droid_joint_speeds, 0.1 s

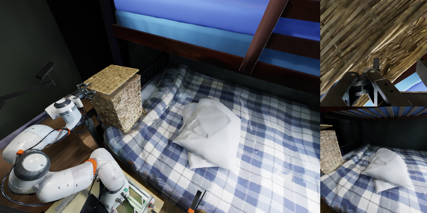R joints -14 -55 72 -135 -55 153 148, 347 485 554, 99 9 -8, -3 80 60, 55. Camera -107 -417 1258, 58 38 -72, 56 -83 0

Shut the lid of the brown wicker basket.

[0.20, -0.16, -0.03, -0.09, 0.31, -0.06, -0.18, 0.40]
